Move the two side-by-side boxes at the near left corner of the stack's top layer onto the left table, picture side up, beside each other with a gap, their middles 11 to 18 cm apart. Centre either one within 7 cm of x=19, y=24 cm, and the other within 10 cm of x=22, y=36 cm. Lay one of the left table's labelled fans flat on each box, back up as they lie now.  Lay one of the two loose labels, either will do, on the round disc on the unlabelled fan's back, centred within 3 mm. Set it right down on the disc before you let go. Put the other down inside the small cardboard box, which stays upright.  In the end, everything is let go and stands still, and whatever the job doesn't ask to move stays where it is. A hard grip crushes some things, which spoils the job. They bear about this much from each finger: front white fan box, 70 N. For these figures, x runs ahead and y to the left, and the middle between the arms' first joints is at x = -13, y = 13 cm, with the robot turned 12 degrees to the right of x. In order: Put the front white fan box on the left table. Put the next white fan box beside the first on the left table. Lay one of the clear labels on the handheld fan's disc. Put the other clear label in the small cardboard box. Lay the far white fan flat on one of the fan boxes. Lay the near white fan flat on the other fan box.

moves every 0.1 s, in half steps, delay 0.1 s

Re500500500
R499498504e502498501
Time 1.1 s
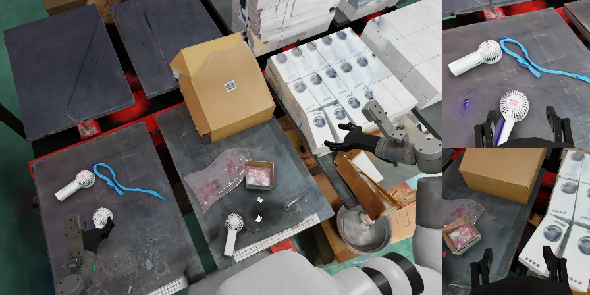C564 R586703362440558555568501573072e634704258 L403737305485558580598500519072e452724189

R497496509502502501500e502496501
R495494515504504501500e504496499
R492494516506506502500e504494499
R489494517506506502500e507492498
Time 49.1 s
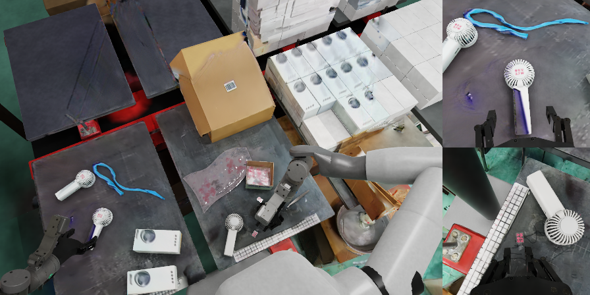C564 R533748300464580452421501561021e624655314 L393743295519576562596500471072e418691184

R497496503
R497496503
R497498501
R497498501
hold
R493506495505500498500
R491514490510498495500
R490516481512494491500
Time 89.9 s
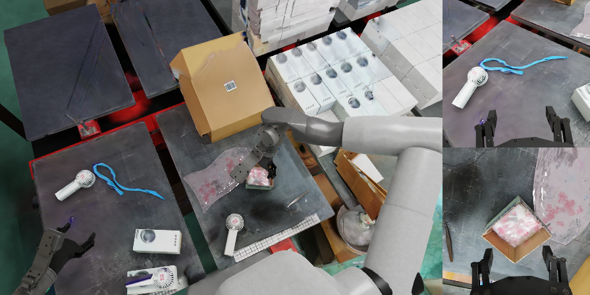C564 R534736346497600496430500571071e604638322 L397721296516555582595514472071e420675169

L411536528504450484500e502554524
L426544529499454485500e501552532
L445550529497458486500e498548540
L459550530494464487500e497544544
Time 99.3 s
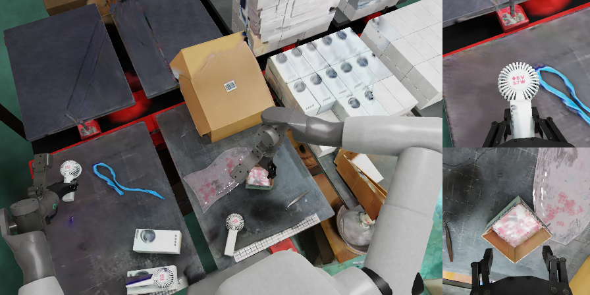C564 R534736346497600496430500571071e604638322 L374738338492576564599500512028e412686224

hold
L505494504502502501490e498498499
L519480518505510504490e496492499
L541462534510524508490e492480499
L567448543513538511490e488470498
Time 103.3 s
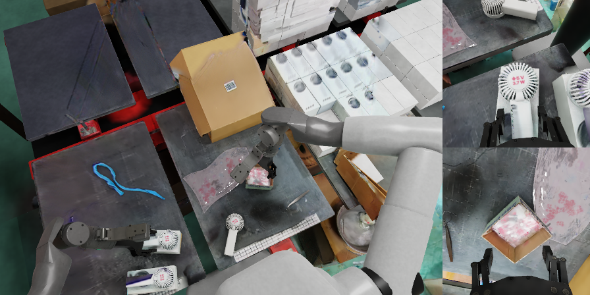C564 R534736346497600496430500571071e604638322 L449741288564576506510499400049e405657211

L495434502503498499500
L482430504503490499523
L470432502502484501523e504478459
L471446502502484501515e504478465
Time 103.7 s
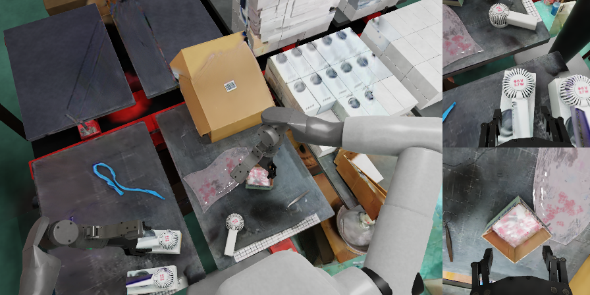C564 R534736346497600496430500571071e604638322 L447729288565576509514499401062e405654206

L477460500502488501500
L488480498500494500500
L496492499
hold
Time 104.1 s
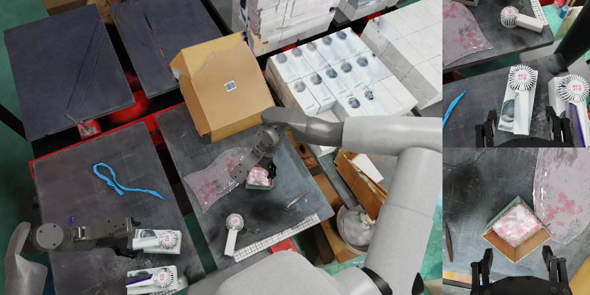C564 R534736346497600496430500571071e604638322 L443723288564576513521500402071e406652202

hold
hold
hold
hold
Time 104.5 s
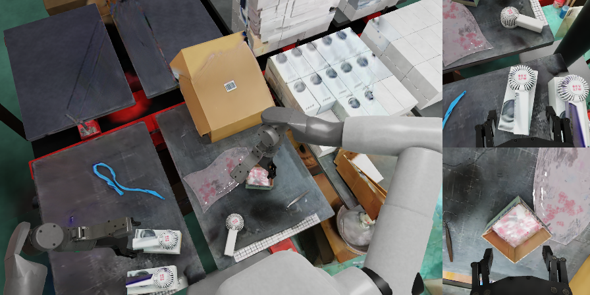C564 R534736346497600496430500571071e604638322 L443722288564576514521500402071e406652202

hold
hold
hold
hold
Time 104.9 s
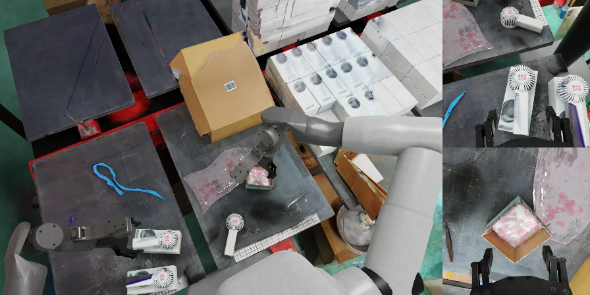C564 R534736346497600496430500571071e604638322 L443722288564576514521500402071e406652202

hold
hold
hold
hold
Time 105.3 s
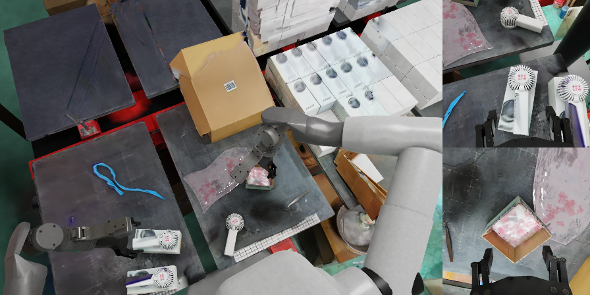C564 R534736346497600496430500571071e604638322 L443722288564576513521500402071e406652202

done
